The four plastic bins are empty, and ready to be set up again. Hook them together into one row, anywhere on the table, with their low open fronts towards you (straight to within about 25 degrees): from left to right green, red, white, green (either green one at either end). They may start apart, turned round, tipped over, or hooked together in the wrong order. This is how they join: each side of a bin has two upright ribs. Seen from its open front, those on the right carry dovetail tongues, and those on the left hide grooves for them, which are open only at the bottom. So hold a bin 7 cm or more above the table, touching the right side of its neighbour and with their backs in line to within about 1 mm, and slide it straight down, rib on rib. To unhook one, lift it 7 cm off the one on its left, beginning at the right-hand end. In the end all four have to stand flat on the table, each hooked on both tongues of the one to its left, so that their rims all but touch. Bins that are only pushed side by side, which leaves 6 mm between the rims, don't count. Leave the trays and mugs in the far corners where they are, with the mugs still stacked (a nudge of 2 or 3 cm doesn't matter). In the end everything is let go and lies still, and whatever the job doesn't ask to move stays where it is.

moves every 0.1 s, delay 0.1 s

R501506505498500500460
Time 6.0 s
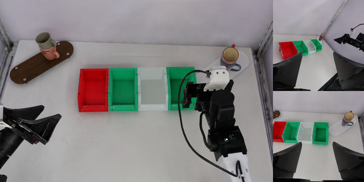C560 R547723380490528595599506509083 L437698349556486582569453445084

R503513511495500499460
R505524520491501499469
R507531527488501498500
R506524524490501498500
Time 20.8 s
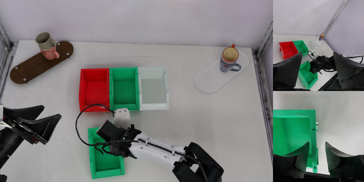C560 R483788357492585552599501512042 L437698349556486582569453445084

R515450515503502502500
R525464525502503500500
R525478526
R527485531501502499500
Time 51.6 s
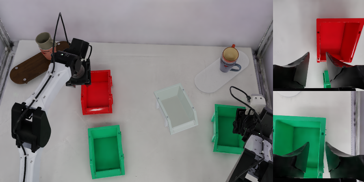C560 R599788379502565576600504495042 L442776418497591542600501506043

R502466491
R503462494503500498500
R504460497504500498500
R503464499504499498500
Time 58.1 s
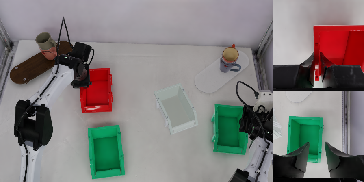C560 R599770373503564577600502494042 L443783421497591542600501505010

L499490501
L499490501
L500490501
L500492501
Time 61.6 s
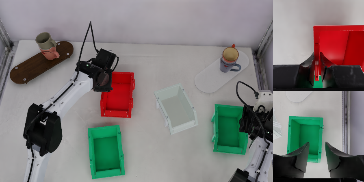C560 R599770373503564577600502494042 L466781415506587548600498492010

L502531498497497503490
L502532497497497503490
L501533496497498503490
L501531496496498504532
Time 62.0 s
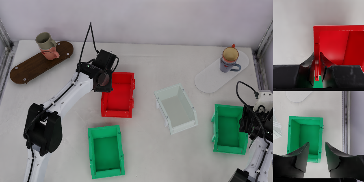C560 R599770373503564577600502494042 L466782416506587549600498492010

L501527496497498503532
L502523497497498503529
L502523497497498503500
L501524495496498504500
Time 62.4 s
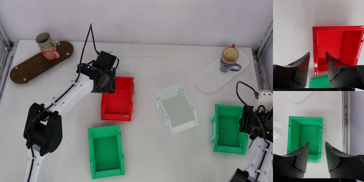C560 R599770373503564577600502494042 L466784416506587550600497492041

L500524494496498504500
L499523495496498504500
L498519495496499503500
L498511497498499502500
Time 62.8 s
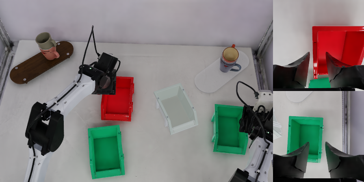C560 R599770373503564577600502494042 L466788415504588548600499494041

L498504498
hold
L499497500
L500497501
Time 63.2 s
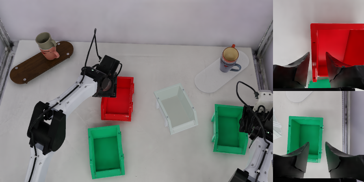C560 R599770373503564577600502494042 L466791414502589546600501494041

L500496501
L500496501
L500496501
L500496501
L500496501
L500496501
L500496501
R491500502498500501500 L500490499
R483501505497500502500 L500484498
R470501509495500503500 L500474496
R459501512494500505500 L500464494
R461500511494501505500 L501458494
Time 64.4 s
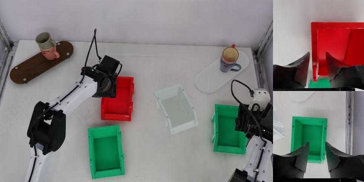C560 R594771375501566575600503496042 L466790414501589545600502494041

R463498512494503505500 L501454493
R464496513494504504500 L500455490502502498500
R461495516494504504500 L500457489
R459497516493504503500 L499463486502504498500
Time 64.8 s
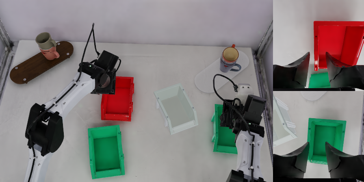C560 R579772380496570571600507498042 L465781412502589546600501494041

R459499515492505503500 L501468484503507497500
R460499514492505502500 L501473481504509496500
R460499514493506502500 L501481478505513495500
R461499514493506501500 L503487480507515494500
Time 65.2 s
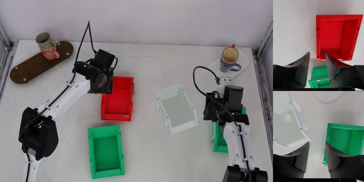C560 R566772384494574567600509499042 L464774408504588548600500492041

R461499515493506501500 L505490481508517493500
R461498515494506500500 L507489483509518492500
R460498515494505500500 L509488484511519491500
R460499514494505499500 L509488484511520490500
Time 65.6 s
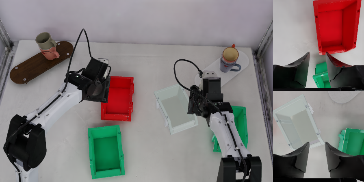C560 R552773389494578562599510498042 L462774401513586550598497480041

R460499514494505499500 L509488483512521490500
R460500514495505498500 L509487485512521490500
R461500513495505498500 L508488485512521490500
R461499513496505497500 L507488485512521490500
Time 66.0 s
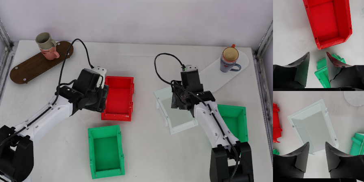C560 R538773394494581558599510497042 L462773393527581552593492464041

R461499513496505497500 L505489485511520490500
R461499513496505497500 L504489484511520490500
R461500512496505496500 L504489484511520490500
R461501512497505496500 L505490483512521490500
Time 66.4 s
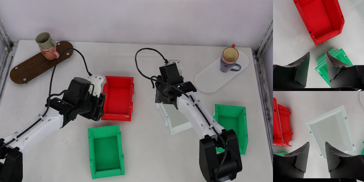C560 R524773400495583556600508497042 L461773386541574553586488450041

R462501511497505495500 L505490482512521490500
R462501510497505495500 L505490481512522490500
R463501511498505494500 L505490480512522490500
R466501510498504494500 L506490481511521491500
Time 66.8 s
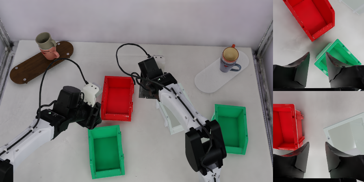C560 R509774405497583555600506496042 L460772379555567550576486437041

R467502508498504494500 L506491476512523490500
R467502508498504494500 L505491472513526489500
R479502504499504494500 L504492478511521491500
R486503501498503494500 L505490476512523490500
